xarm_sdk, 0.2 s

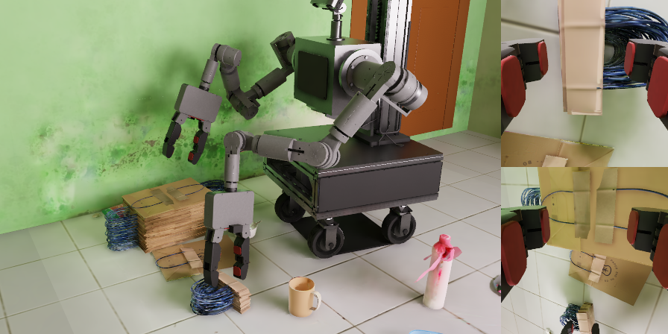R 548 -250 327, 39 10 -92, -89 -22 -40, 106. L 525 300 83, 14 23 -96, 92 34 21, 106. Camera 933 1683 994, -32 -89 -34, -94 34 0
right.set_servo_cartesian([547.8, -250.2, 327.2, -156.3, -0.1, -75.9])
right.set_gripper_position(848)
left.set_servo_cartesian([525.0, 300.4, 83.0, 167.5, -9.2, 112.2])
left.set_gripper_position(849)

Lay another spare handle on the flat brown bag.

right.set_servo_cartesian([547.8, -250.3, 327.2, -156.3, -0.1, -75.9])
right.set_gripper_position(845)
left.set_servo_cartesian([524.9, 300.6, 82.8, 167.5, -9.2, 112.2])
left.set_gripper_position(793)
